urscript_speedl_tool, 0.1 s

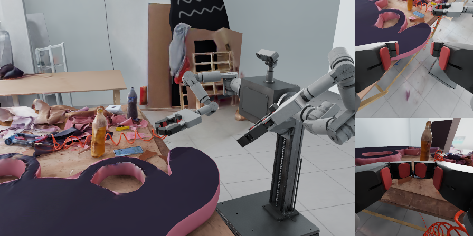R -128 719 1730, -83 19 -53, -54 0 84, 1. L 299 525 1214, -58 71 40, 57 0 82, 106. Base. Head 0 36. Camera 831, 0 34 94, 100 0 0

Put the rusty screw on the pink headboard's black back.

speedl(in_tool([0.016, -0.184, -0.003, 0.35, -0.20, -0.12]), a=5) # right
rq_move(255) # right
speedl(in_tool([0.000, 0.000, 0.000, 0.00, 0.00, 0.00]), a=5) # left
rq_move(0) # left
set_base([0.000, 0.000, 0.00])
set_head([0.00, 0.00])
